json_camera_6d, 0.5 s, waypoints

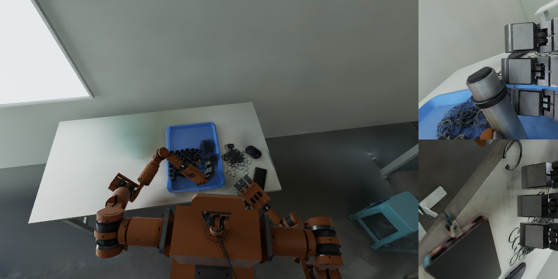R 223 356 1441, 2 28 96, -14 95 -28, 52, tips -132 -50 134, -153 -110 130, -129 -138 130, -106 -163 118. L -49 162 1502, 24 -74 63, 96 6 -28, 25, tips -135 63 126, -131 103 123, -96 118 121, -72 142 109. Camera 1399, 0 -56 -83
{"right": {"position": [0.223, 0.356, 1.441], "rotation": [0.990, 0.131, -0.062, -0.143, 0.951, -0.276], "gripper": 0.052, "thumb": [-0.132, -0.050, 0.134], "index": [-0.153, -0.110, 0.130], "middle": [-0.129, -0.138, 0.130], "ring": [-0.106, -0.163, 0.118]}, "left": {"position": [-0.049, 0.162, 1.502], "rotation": [-0.169, -0.673, -0.720, 0.957, 0.064, -0.284], "gripper": 0.025, "thumb": [-0.135, 0.063, 0.126], "index": [-0.131, 0.103, 0.123], "middle": [-0.096, 0.118, 0.121], "ring": [-0.072, 0.142, 0.109]}}

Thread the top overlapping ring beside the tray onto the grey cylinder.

{"right": {"position": [0.219, 0.354, 1.444], "rotation": [0.989, 0.136, -0.061, -0.147, 0.959, -0.242], "gripper": 0.044, "thumb": [-0.132, -0.052, 0.132], "index": [-0.146, -0.105, 0.129], "middle": [-0.121, -0.131, 0.129], "ring": [-0.098, -0.156, 0.116]}, "left": {"position": [-0.049, 0.162, 1.502], "rotation": [-0.169, -0.673, -0.720, 0.957, 0.064, -0.283], "gripper": 0.024, "thumb": [-0.134, 0.062, 0.126], "index": [-0.131, 0.103, 0.124], "middle": [-0.096, 0.118, 0.121], "ring": [-0.072, 0.142, 0.109]}}
